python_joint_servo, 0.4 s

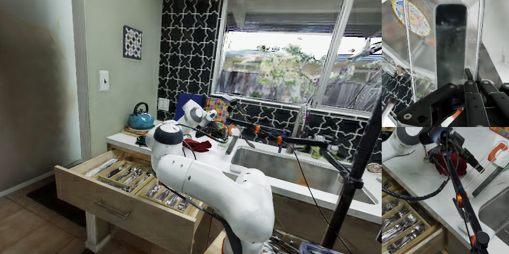R joints 19 83 -96 -96 36 109 26, 543 363 363, 52 -60 -61, 32 80 -52, 3. Camera -484 -111 747, 77 57 -28, 62 -78 11
arm.servo_j([0.338, 1.454, -1.668, -1.682, 0.630, 1.908, 0.460])
arm.gripper.move(0.003)

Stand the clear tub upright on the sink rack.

arm.servo_j([0.221, 1.606, -1.696, -1.627, 0.455, 1.974, 0.820])
arm.gripper.move(0.000)
